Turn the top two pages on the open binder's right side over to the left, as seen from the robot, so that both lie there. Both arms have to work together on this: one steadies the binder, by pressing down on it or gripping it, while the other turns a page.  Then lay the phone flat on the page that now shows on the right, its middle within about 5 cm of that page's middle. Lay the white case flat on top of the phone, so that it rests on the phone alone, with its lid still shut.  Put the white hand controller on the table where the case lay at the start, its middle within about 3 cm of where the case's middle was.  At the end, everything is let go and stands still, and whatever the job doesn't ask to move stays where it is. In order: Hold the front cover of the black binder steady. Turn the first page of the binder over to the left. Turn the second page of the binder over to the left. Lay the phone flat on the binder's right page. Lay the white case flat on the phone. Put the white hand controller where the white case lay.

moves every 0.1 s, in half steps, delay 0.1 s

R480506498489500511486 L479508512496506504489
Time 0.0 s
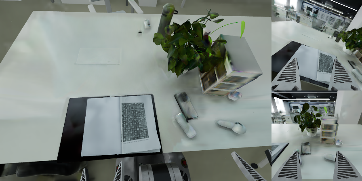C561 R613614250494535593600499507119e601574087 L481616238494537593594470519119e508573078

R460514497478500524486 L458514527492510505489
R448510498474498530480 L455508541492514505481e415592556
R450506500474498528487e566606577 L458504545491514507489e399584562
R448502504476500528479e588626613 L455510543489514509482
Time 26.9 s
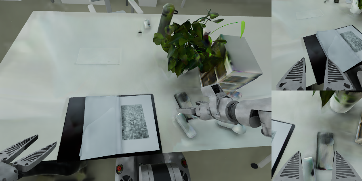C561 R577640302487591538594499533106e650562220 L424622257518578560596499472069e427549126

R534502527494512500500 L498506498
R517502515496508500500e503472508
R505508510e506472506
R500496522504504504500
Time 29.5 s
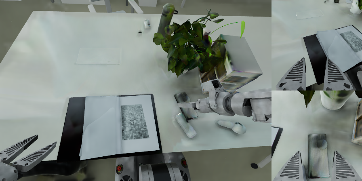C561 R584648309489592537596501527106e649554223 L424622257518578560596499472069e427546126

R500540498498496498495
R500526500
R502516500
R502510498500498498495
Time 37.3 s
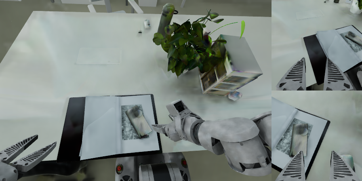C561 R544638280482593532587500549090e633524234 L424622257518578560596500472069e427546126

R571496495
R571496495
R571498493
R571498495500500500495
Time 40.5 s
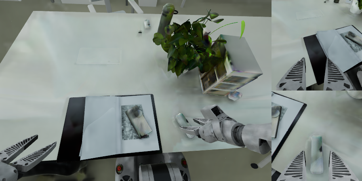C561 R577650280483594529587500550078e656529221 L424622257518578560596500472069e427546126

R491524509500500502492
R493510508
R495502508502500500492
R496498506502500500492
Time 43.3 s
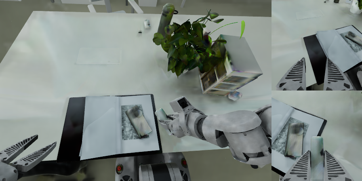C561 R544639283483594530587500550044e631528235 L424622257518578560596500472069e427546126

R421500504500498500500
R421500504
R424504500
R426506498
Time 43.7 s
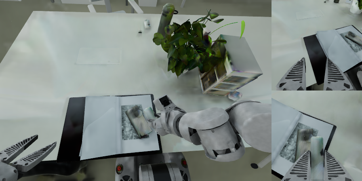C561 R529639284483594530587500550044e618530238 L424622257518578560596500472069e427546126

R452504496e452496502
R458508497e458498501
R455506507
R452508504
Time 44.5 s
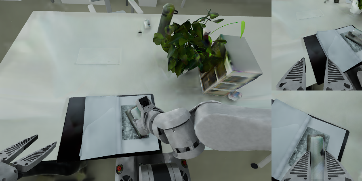C561 R515644284483594530586499550044e603534238 L424622257518578560596500472069e427546126

R494516502
R494512502e492498499
R494510502e494496500
R492504503
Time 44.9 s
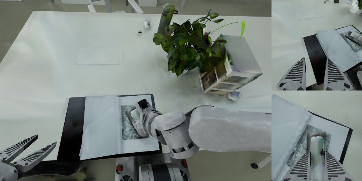C561 R515648284484594529586499551044e602535238 L424622257518578560596500472069e427546126

R494506504
R494508502
R494506502
R496502502
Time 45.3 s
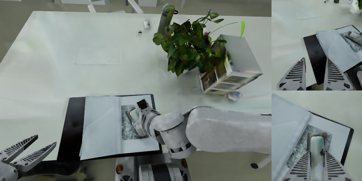C561 R514649284483594530586499550044e601535238 L424622257518578560596500472069e427546126

hold
hold
hold
R498500502500500502522
R498500502500500502522
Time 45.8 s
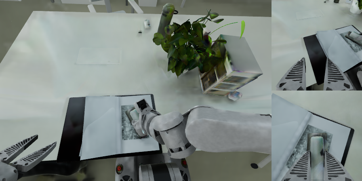C561 R514649284483594530586500550048e601536238 L424622257518578560596500472069e427546126

R498500500500500500514
R496498498
hold
hold
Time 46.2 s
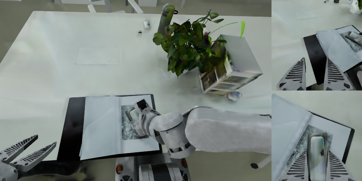C561 R514649284483594530586500551065e601535238 L424622257518578560596500472069e427546126

hold
R502470498
R500442494
R510428495
R524430496500496500500
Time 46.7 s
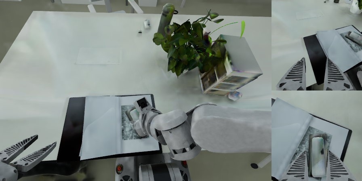C561 R514643283483594529586500550065e603532238 L424622257518578560596500472069e427546126

R546446498500492500500
R560460499500490500500
R572476502500488500500
R574482504500488500500
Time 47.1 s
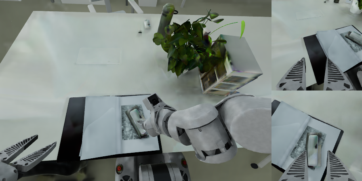C561 R524633282481594528583500556065e614524237 L424622257518578560596500472069e427546126

R576488502500488500500
R576492502502488500500
R576494500500488500505e576506482
R576496500500490500505e574512480
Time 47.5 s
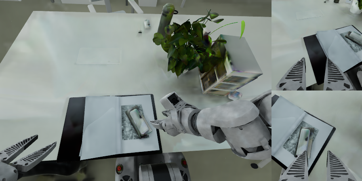C561 R539631283478594527577499563067e628521235 L424622257518578560596500472069e427546126

R577502496498490500500
R577504494498488500500
R576498498500488500500
R576498498500490500500
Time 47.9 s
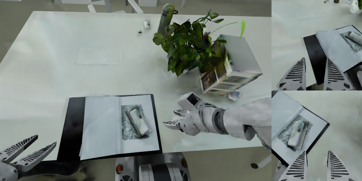C561 R553632283476594525572500570069e641522230 L424622257518578560596500472069e427546126

R576496498498490500500
R574496500498488500500e557518466
R576496500500488500500e555522464
R577506492498490500500
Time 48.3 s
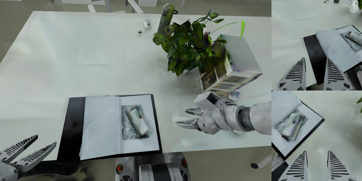C561 R566631284474594524566499575069e651524225 L424622257518578560596500472069e427546126

R577506492498490500505
R575498496500490500505
R575496496498490500500
R572496498498490500500
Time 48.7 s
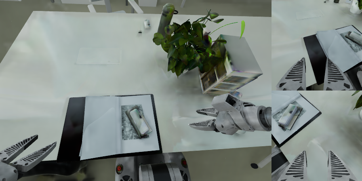C561 R581632283473594521560500580073e660526217 L424622257518578560596500472069e427546126

R574498500500490500500e537522457
R574498498500488500500e538526455
R575504492498490502500
R573504492498490502500
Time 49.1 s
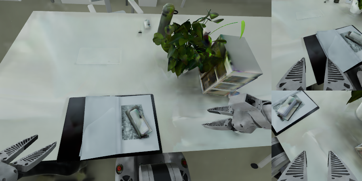C561 R598632283472594518552500585073e668530208 L424622257518578560596500472069e427546126

R568496499500490502500
R568492503502490502500
R568492505502490502505
R568494505500488502505
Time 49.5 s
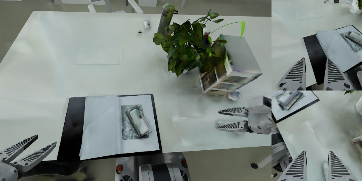C561 R610632282470594515546500589074e672532201 L424622257518578560596500472069e427546126

R570496505500488500500
R568498503502490500500
R540496503502494502500
R534498503502494502500
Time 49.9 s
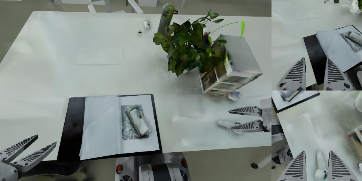C561 R624632283469594513539500592077e675534195 L424622257518578560596500472069e427546126

R540504501500492500500
R540504501
R528502502500496500500
R516512499
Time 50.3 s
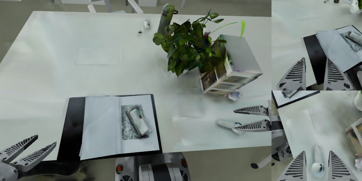C561 R630633283468594512536500593077e675535193 L424622257518578560596500472069e427546126

R510518497
R510522495
R510518499500498500500
R508514499e500488504
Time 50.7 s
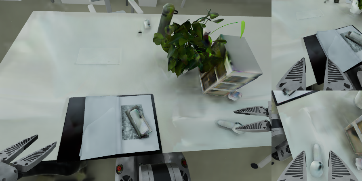C561 R632635283468594512535500594077e676535193 L424622257518578560596500472069e427546126

R506514496e498486504
R501496512
R501500508
R502506502
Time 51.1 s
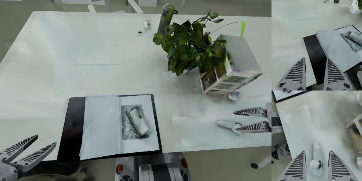C561 R634638283468594512534500594077e675534193 L424622257518578560596500472069e427546126

R500506498
R498504496
R498502498
hold
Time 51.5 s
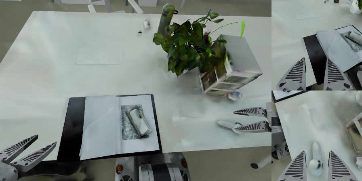C561 R634639283468594512534500594077e675535194 L424622257518578560596500472069e427546126

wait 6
R498530498500494500500
R496560498500492500500
R496560494498492500500
R497552492498496500495
R496548498500496500495
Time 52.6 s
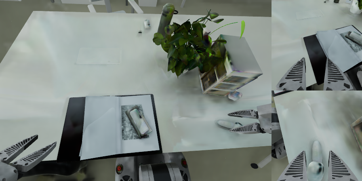C561 R634648283467594510530500595076e674536196 L424622257518578560596500472069e427546126

R498534498500498500495
R498520498
R498506502500500500495
R498500504500500500495
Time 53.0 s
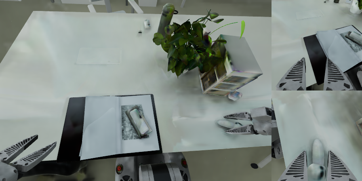C561 R634654282467594509529500596069e674538197 L424622257518578560596500472069e427546126

R498496504500500500490
R498496502500500500490
R500496502500500500490
R500496502500500500490
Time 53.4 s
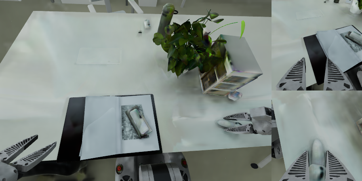C561 R633654283467594509529500596056e673538198 L424622257518578560596500472069e427546126

R500498500500500500490
R500500500500500500490
R500500500500500500490
R500500500500500500490
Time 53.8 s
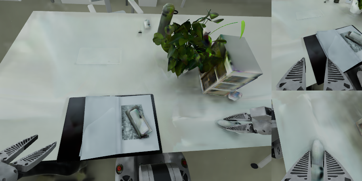C561 R633654283467594510529500596037e673538198 L424622257518578560596500472069e427546126

R500500500500500500490
R500500500500500500495
R500500500500500500495
R494474500500500500495
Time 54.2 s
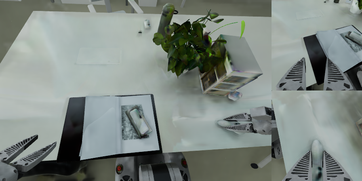C561 R633654283467594510529500596036e674537197 L424622257518578560596500472069e427546126

R488446499500500500505
R464450503
R442468503
R428482502
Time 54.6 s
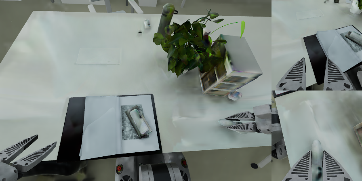C561 R629647282467594509529501596036e674535197 L424622257518578560596500472069e427546126

R426490502
R426496500
R426500494
R426504492
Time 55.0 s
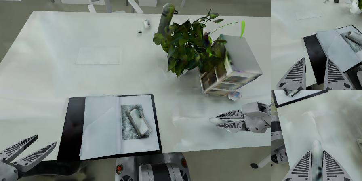C561 R612644283467594510529500596036e671533203 L424622257518578560596500472069e427546126

R426504494
R426506494
R428506492
R428508492
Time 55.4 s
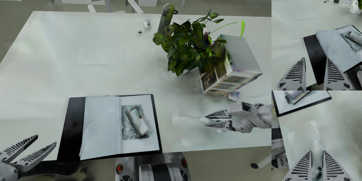C561 R597644283467594510530500596036e666532210 L424622257518578560596500472069e427546126

R426506492
R426508492
R428512492
R428518492e467524536
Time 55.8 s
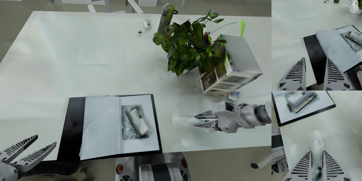C561 R585644282467594510529500596036e661532216 L424622257518578560596500472069e427546126

R430522493e465530533
R459542487
R481550490
R490538497
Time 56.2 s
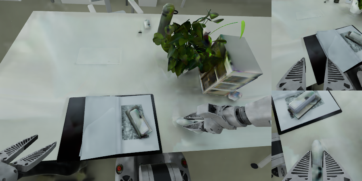C561 R574649282468594510529500596036e655536222 L424622257518578560596500472069e427546126

R490526499
R492514501
R494508502
R496504502502500500535
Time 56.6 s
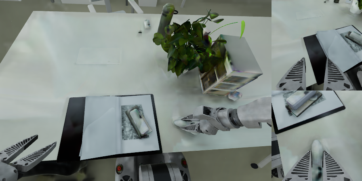C561 R573653281468594509529501596036e654538223 L424622257518578560596500472069e427546126

R496502504502500500535
R496500500500500502521
R496500498
hold
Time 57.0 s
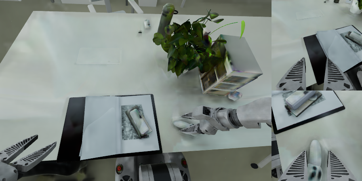C561 R573653282468594510529500596069e654538223 L424622257518578560596500472069e427546126

hold
hold
R498472500
R500442500
R506408504
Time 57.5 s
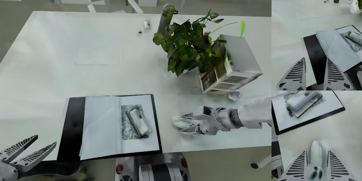C561 R572649281467594509529501596069e655536222 L424622257518578560596500472069e427546126

R510392507
R517388509e517466483
R525390508e519472481
R526440502
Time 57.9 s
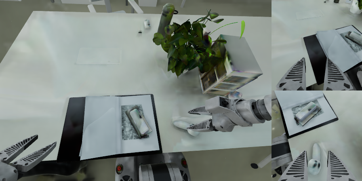C561 R573630281466594509529501596069e657530220 L424622257518578560596500472069e427546126

R514476505
R506496504
R504498502
R504498502
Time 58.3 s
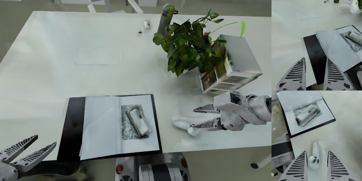C561 R575625281467594509529501596069e658528219 L424622257518578560596500472069e427546126

R504498502
R504498504
hold
hold
hold
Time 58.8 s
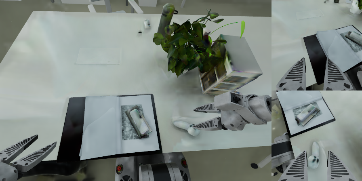C561 R576625282467594510529500596069e658528219 L424622257518578560596500472069e427546126

hold
hold
hold
hold
